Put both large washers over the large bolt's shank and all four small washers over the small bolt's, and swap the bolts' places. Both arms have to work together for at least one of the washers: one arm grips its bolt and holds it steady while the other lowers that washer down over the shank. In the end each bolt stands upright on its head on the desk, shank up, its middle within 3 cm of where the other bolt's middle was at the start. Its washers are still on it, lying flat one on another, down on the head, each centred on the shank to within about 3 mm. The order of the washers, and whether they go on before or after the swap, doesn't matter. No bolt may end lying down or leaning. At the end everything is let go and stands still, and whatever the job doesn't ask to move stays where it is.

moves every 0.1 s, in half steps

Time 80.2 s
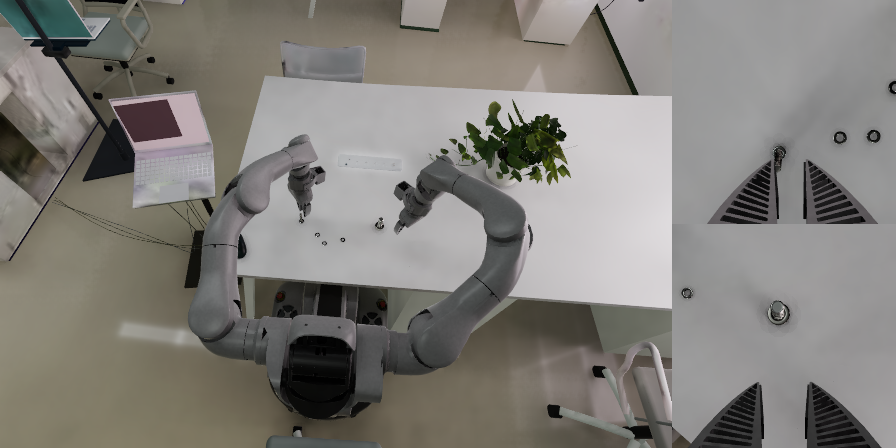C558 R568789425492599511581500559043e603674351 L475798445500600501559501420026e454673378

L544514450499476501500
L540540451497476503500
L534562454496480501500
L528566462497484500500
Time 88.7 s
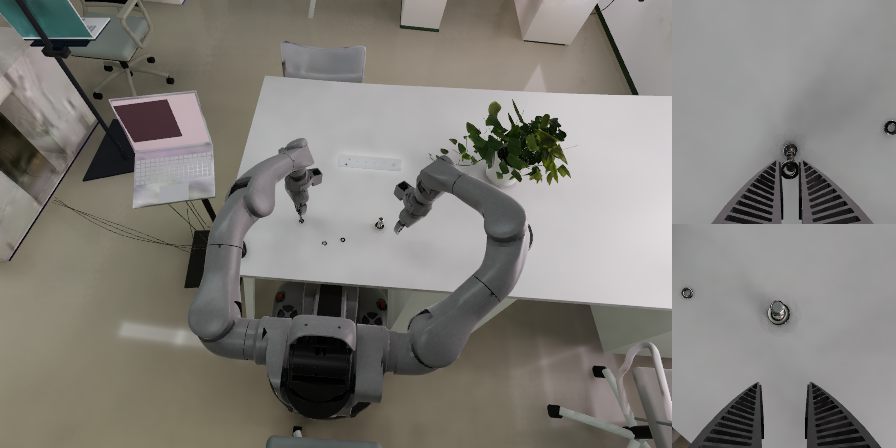C558 R568789425492599511581500559043e603674351 L470802448499600500553501415017e458677377

L501506499
L500506500
L500504500
L500504500
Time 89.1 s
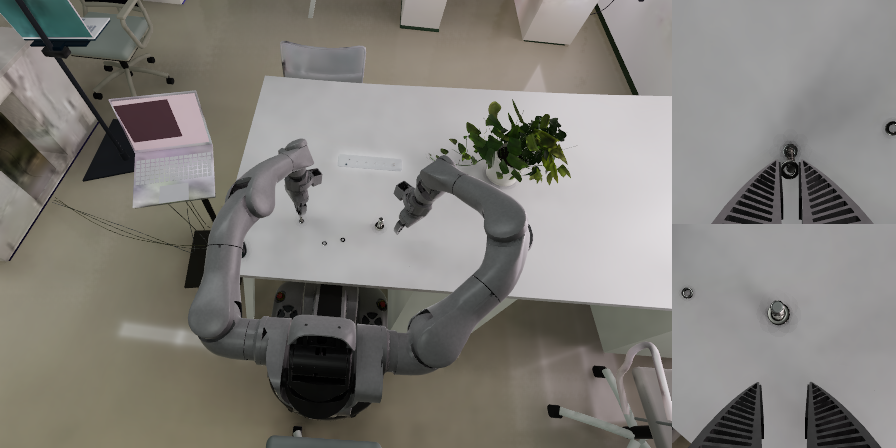C558 R568789425492599511581500559043e603674351 L470803448499600500553501415017e458677378

L500506500
L501508499
L500508497
L499506496
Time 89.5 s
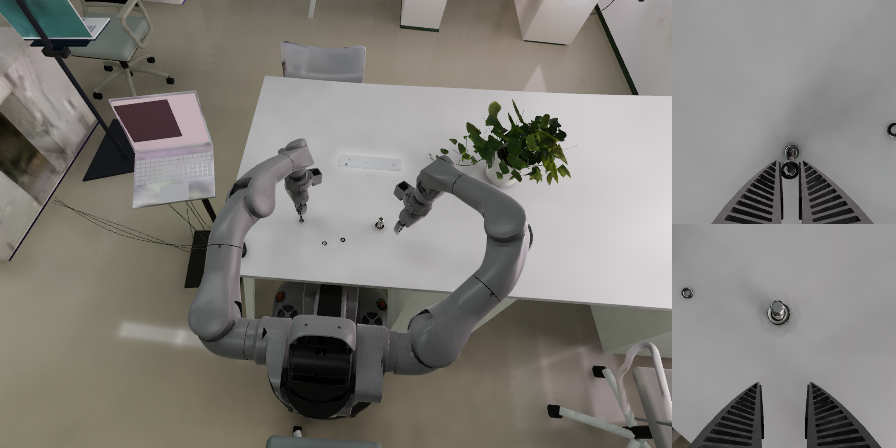C558 R568789425492599511581500559043e603674351 L470803449499600501554501416017e458678378

L500506494
L502504496
hold
hold
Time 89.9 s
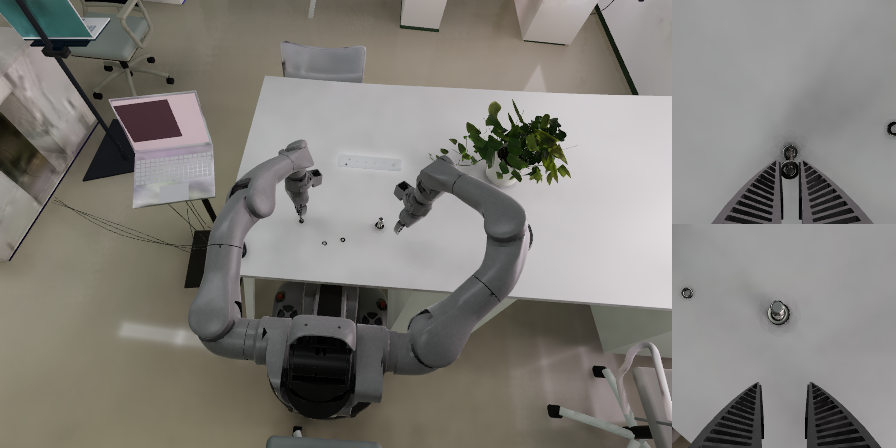C558 R568789425492599511581500559043e603674351 L470804448499600500553501415017e459678378

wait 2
L500508500
L500516500
L500522500
L499522501
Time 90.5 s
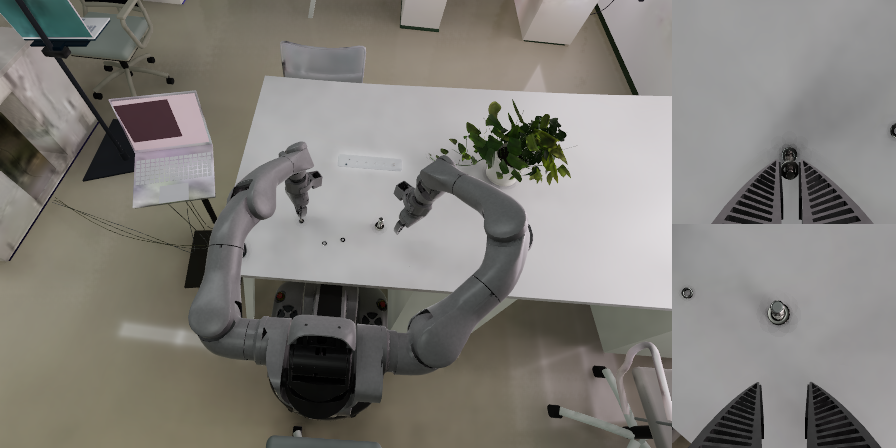C558 R568789425492599511581500559043e603674351 L470807448499600500554500416017e459680378

L499522501
L499522501
L499524501
L499524501
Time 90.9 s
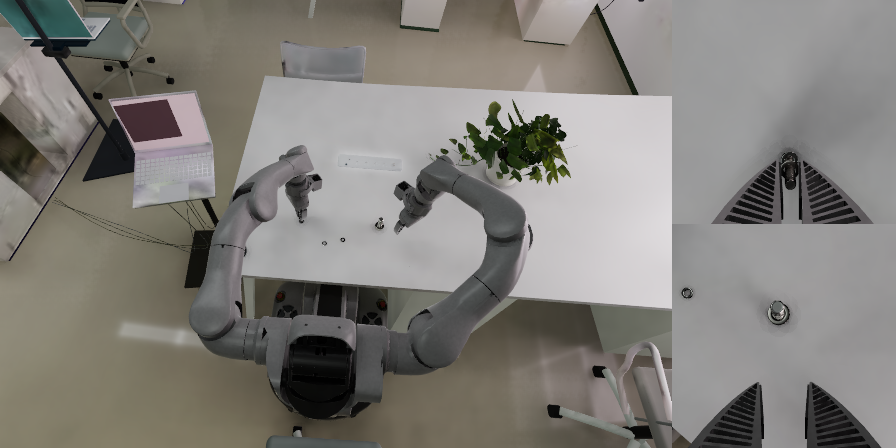C558 R568789425492599511581500559043e603674351 L470811448499600500554500416017e459683378

L499522501
L499522501
L499514501501500501514
L499506501501500501510
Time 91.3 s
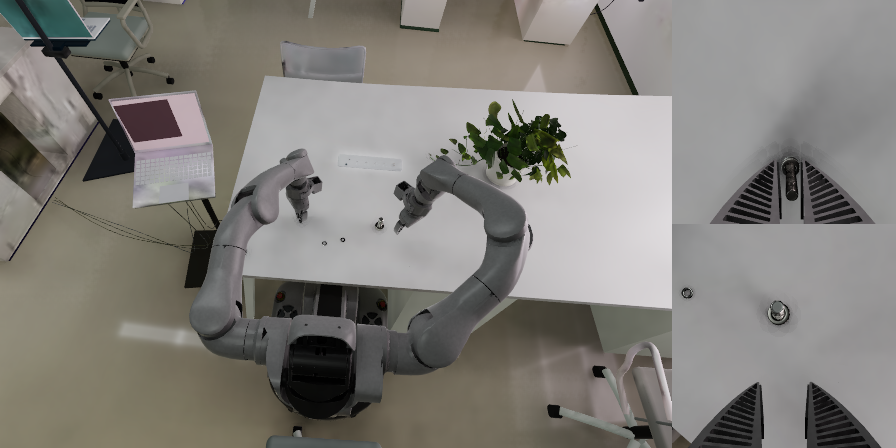C558 R568789425492599511581500559043e603674351 L470814448499600500554501416023e460686378

L499500501500500500505
hold
hold
hold
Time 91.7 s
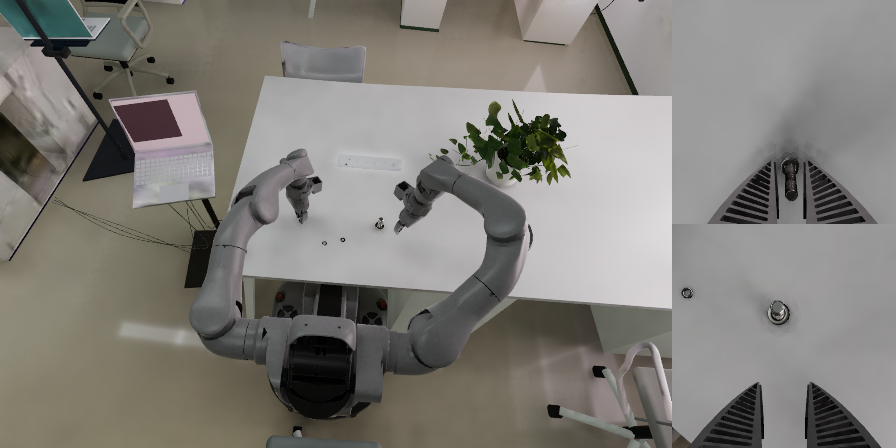C558 R568789425492599511581500559043e603674351 L470814448499600500554500416026e460686378

L499486501
L499474501
L499462501
L497460500
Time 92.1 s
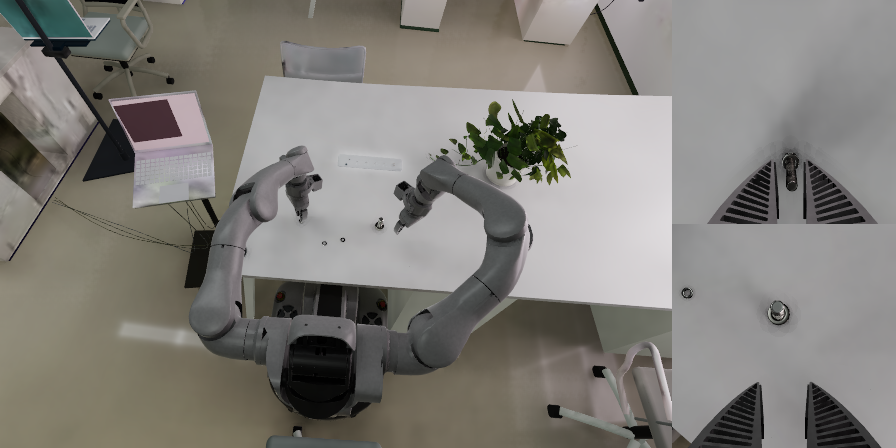C558 R568789425492599511581500559043e603674351 L470811448499600500553501415026e459683378

L499458499
L499460499
L500460497
L502460496e483470499
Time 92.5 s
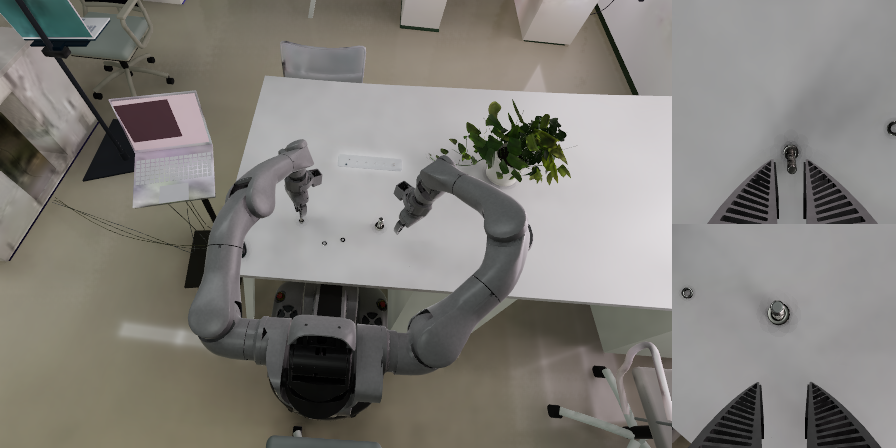C558 R568789425492599511581500559043e603674351 L470802448499600501553501415026e458677378

L509464489e482470497
L507470483500496500500
L522478470500490500500
L539484457500486500500
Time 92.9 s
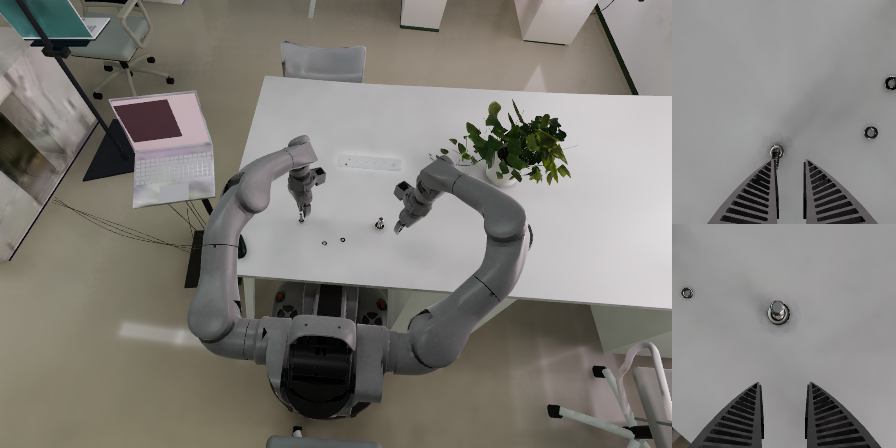C558 R568789425492599511581500559043e603674351 L475798444500600501557501418026e455671377

L549498443499486501500
L552506438499486501500
L549532438499486501500
L543554440499486501500
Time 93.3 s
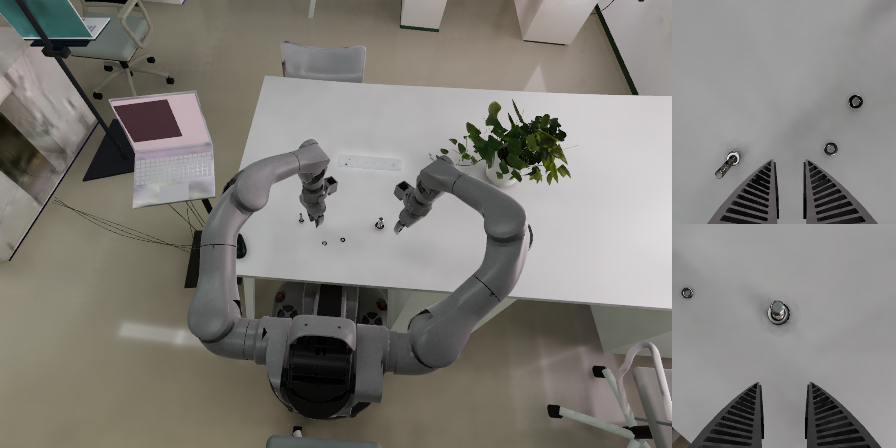C558 R568789425492599511581500559043e603674351 L485799435500600502564501423026e454668376

L537562446497488503500
L535556455497492500500e518526503
L529546469499496499500
L520534480500496500500
